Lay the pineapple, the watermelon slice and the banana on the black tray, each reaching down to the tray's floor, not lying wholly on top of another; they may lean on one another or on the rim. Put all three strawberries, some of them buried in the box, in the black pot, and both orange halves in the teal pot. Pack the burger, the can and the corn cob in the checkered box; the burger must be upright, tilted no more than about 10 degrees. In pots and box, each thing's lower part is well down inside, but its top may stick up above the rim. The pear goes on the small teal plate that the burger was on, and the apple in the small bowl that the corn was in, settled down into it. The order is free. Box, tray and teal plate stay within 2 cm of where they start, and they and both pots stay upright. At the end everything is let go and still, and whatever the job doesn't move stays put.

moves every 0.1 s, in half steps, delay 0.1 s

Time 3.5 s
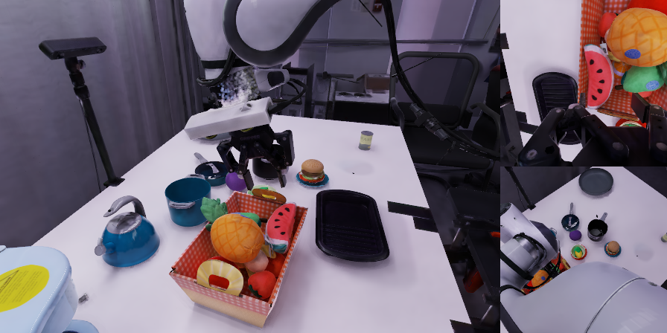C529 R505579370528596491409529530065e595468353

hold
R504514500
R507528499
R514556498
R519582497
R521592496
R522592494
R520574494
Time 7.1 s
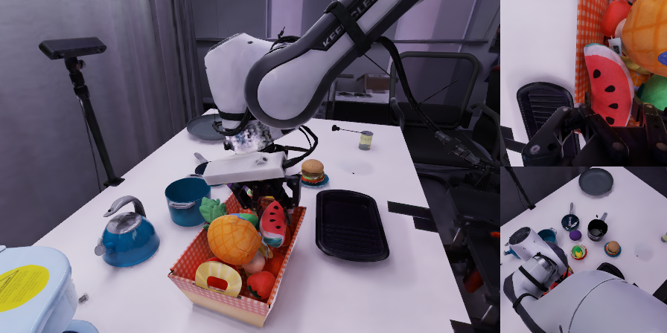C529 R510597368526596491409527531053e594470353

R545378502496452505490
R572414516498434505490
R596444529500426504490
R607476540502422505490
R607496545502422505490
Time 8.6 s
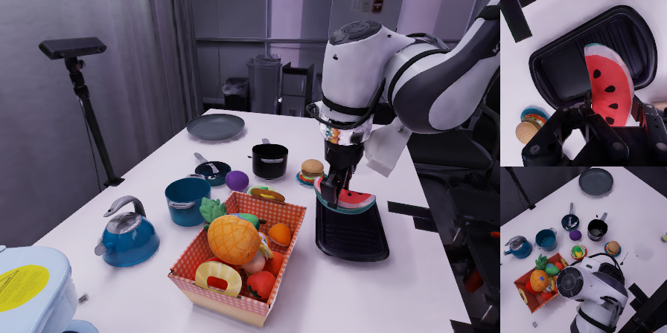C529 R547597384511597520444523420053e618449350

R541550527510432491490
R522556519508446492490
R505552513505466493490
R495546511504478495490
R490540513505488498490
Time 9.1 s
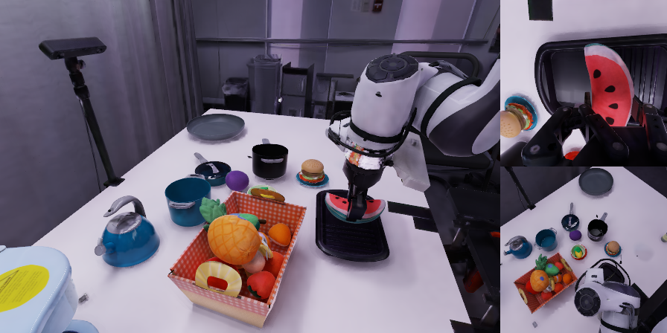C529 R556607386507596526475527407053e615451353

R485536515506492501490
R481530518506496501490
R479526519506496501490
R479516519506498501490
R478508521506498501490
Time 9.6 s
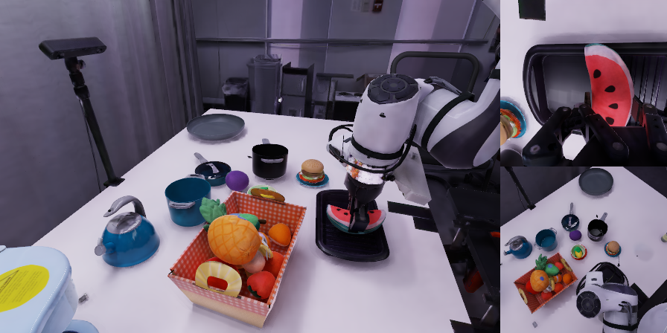C529 R557614385507596526478527406053e610455355

R479500519506498501490
R479498519506496501490
R480496520506496501490
R482496521506496501490
R486498518
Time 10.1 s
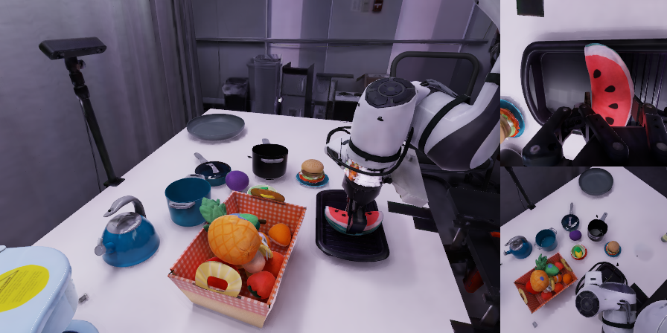C529 R555614386507596527479528406053e609456355

R493500512
R497500507
R502500505
R504498502
R504498502
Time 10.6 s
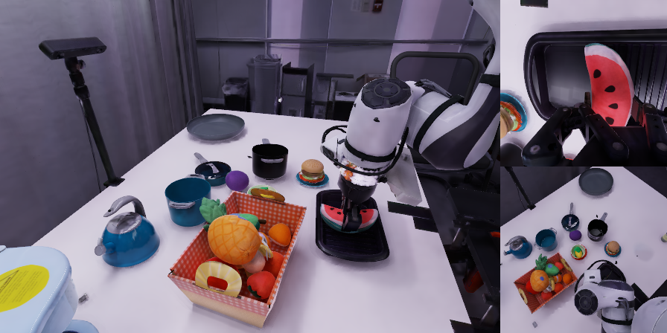C529 R554615388506596529480530407053e608456355

hold
hold
hold
R499498497
R499498497
R499498497
R499498497
R501498498
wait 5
R501498498500500500520
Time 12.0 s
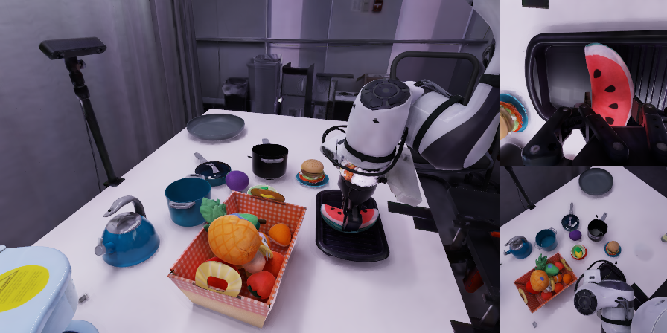C529 R554615388507595529480530407053e608456355

R501498498500500500520
R500498500500500500520
R502498501500500500513
hold
hold
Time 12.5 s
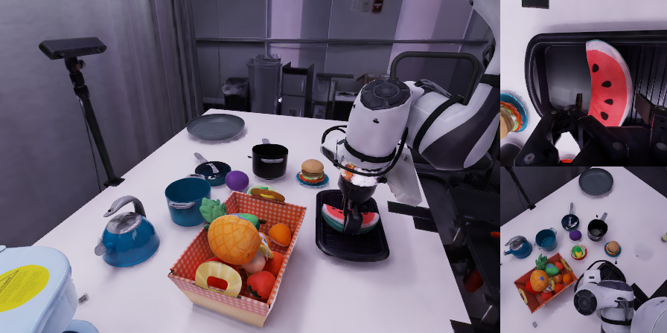C529 R554614388507595529480530407073e609456355

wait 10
R501482494
R499464488
R492434479497504503500
R486408472494508504500
R457390459489512506500
R432378450486516507500
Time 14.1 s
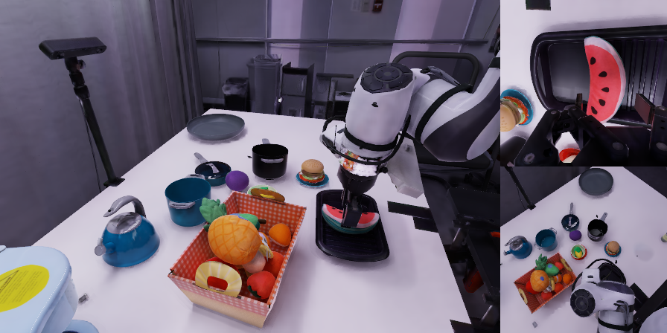C529 R551606385506596528476529407073e614452353

R404384440483520508500
R382394435483520508500
R365408434482522507507
R354420436480522506507
R345434434478522506508
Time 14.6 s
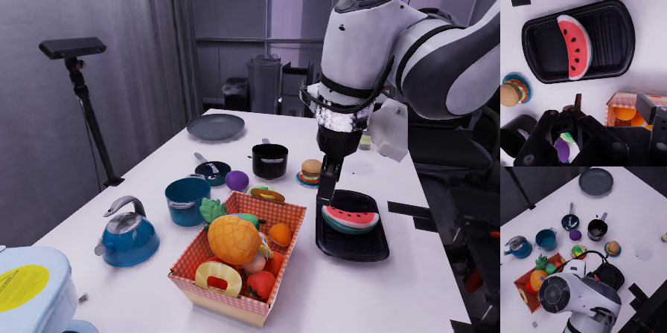C529 R534584375504598520461520410077e622446346

R338446431478522506500
R334468429476522505505
R335486427476524505500
R340506432477524503500
R347518435479524502500
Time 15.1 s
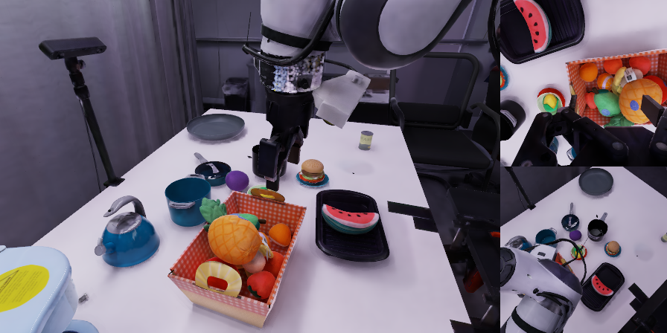C529 R509570363500600510449508415086e615450346

R371526445482520501500
R393530455485516500500
R426528470487510499500
R451524478490506498500
R466520483492504499500
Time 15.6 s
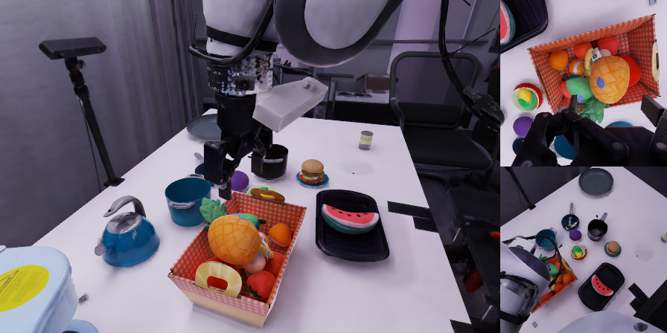C529 R493571357499600504441503419086e604458348

R474516484492504499500
R479516484492504499500
R479516482492504499500
R482516486
R486514492
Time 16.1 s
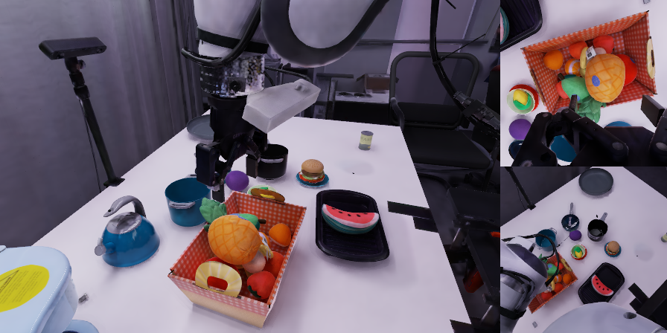C529 R491572356500600501440501420086e602460348

R491508496
hold
hold
R503494503
R505496502
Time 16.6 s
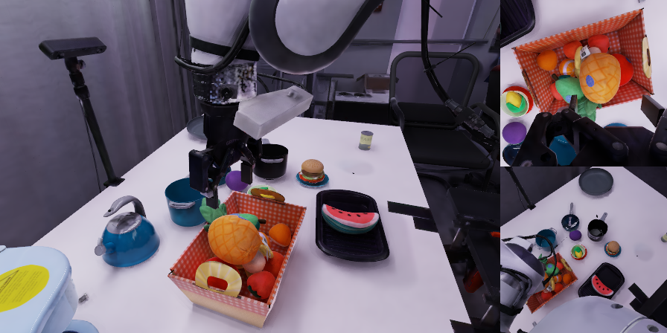C529 R489574354500600499439500421086e599462349

R505498502
R505498502
R505498502
R505498502
R506498501
R506498501
R506498501
R506498501
R506498501
R507498499
R504500500
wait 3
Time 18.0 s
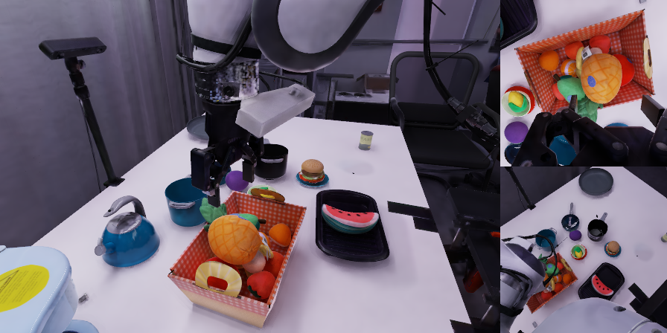C529 R489573355500600500439500421086e600462349

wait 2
R496514498
R495530498
R490560498
R484584497
R478602499
R476608500
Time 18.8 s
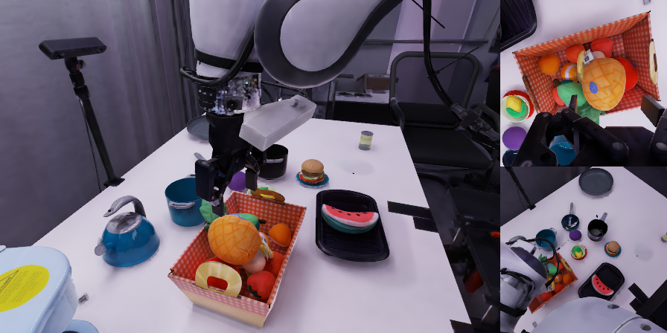C529 R491579354502600499439501420086e598463349

R478598501
R479586502
R479574504
R479568504505498504500
R479556504505498504500
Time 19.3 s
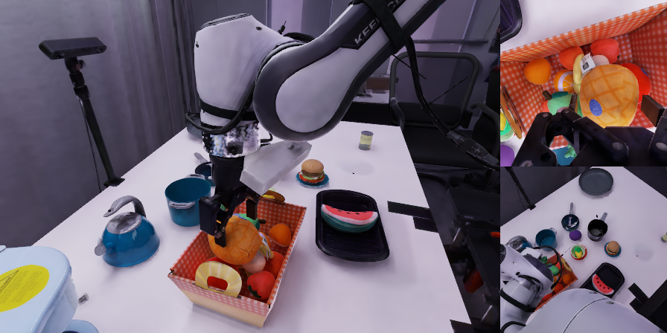C529 R491594354502600498439500421086e593469350

R479548504505498504500
R479532504505500504500
R478522506505500504500
R479516508505500504500
R479516508505500504500
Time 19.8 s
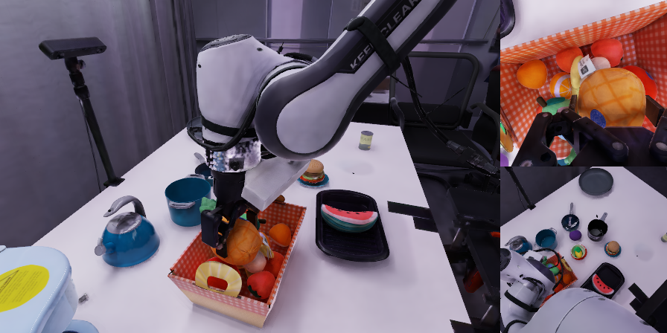C529 R491599353502600498440500420086e591472350

R479516508
R480516506
R481512505503502503460
R483506504501502503460
R488502501502502501460
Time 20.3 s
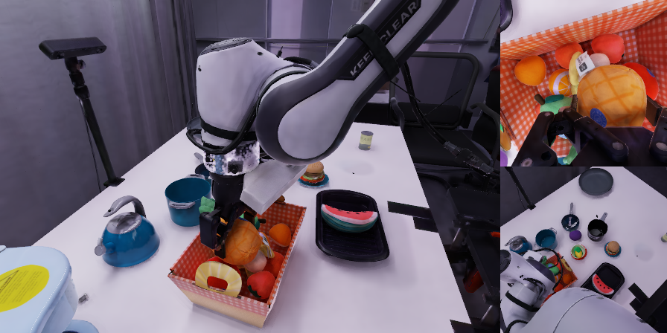C529 R490600354500600500440500420079e591473350

R490502502500500500460
R493502501500500500460
R493502501500500500460
R493502501
R493502501
R494502499
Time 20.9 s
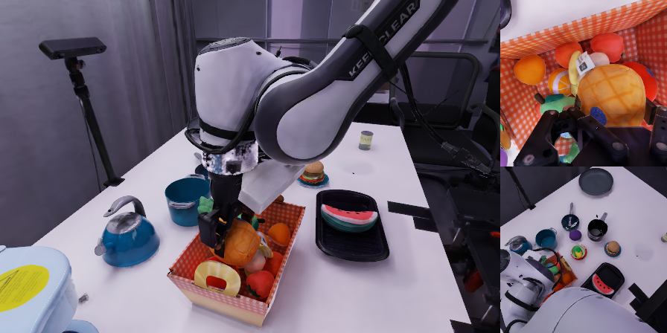C529 R489600354500600500440500420075e590473350

R496502500
hold
hold
hold
R503500497
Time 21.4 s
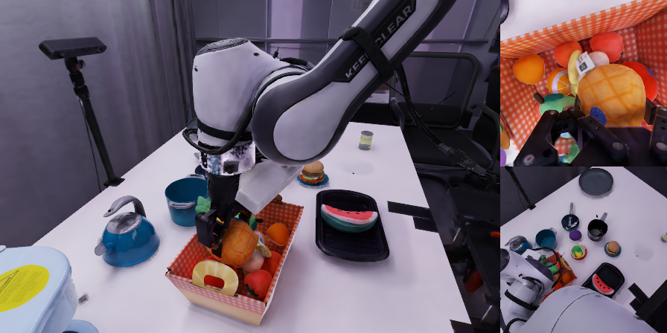C529 R488601355500600500440500420075e590473350

R503500497
R505500498
R505500498
R505500498
R503500497
R503500497
R503500497
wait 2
R503484499
R502466501
R502438501
R504412502
R528390521501494503490
R554376537499490502490
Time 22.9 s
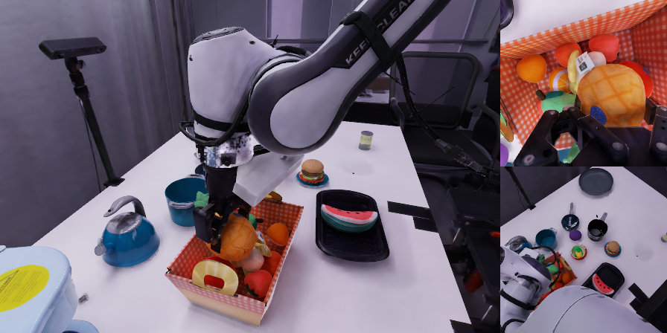C529 R488595354501600500440501420075e592471350

R590394559499484502490
R621416573497482501490
R647444582497480501490
R659462585497480501490
R665472588498480504490
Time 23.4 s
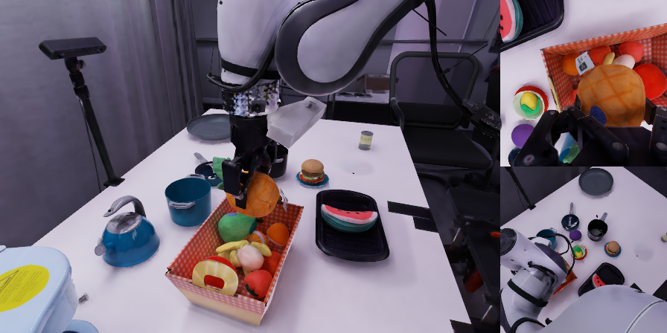C529 R501581368503600501447502415075e604459352

R665476588497478507490
R666476590499478508490
R667474593498478510490
R664476594500480511490
R663478596501480512490
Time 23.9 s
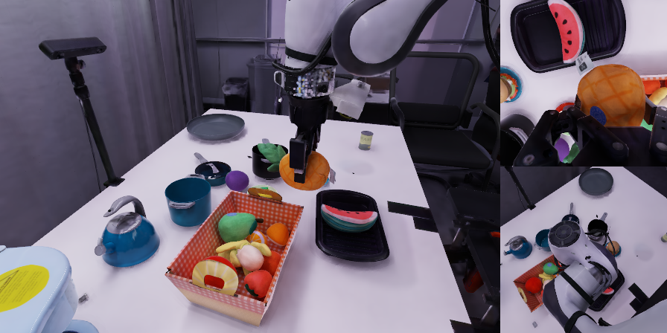C529 R529581387505600499459501409075e619449354

R654504592501480512490
R648528587501480512490
R617574567501480512490
R589610550502480510490
R551622527502482510490
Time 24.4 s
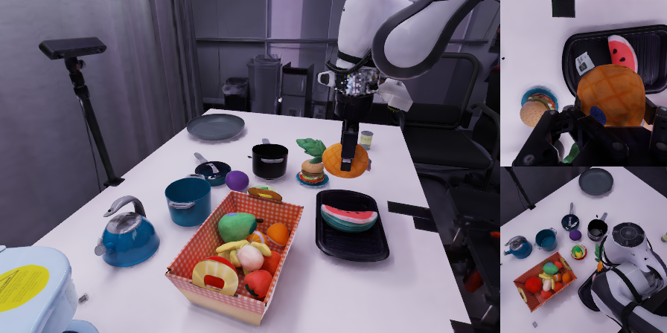C529 R556587404504600499470500404075e627446356

R524624515503482508490
R508600512503488508490
R501576513504492506490
R499554517506494507490
R497540523506496507490
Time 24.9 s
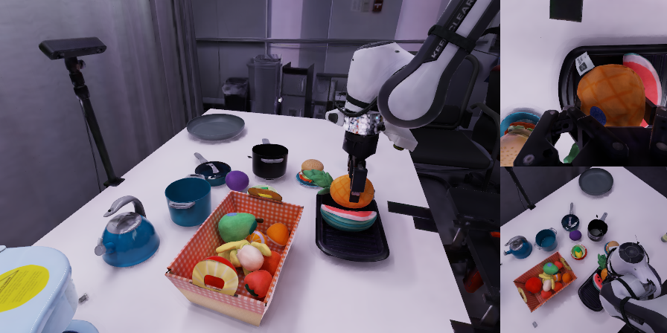C529 R561609403503600497477498403075e620453365

R497530523507496505490
R496526520507498505490
R495520515507498505490
R497516512507498505490
R496512509505498504490
